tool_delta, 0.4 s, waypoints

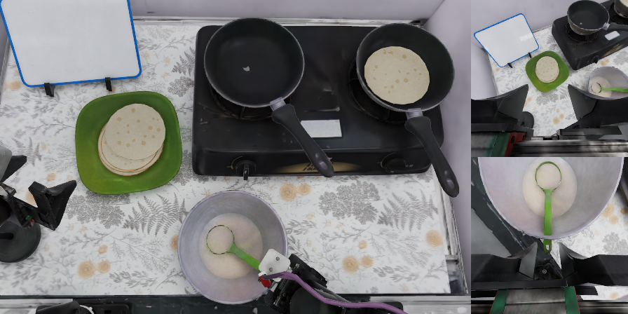R 124 756 -59, -51 79 33, 55 0 83, 45. L -287 556 123, 37 43 82, 91 0 -41, 92. Camera 852, 3 96 26, 100 -3 0

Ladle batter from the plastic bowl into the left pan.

R500499500500500500455 L500500500
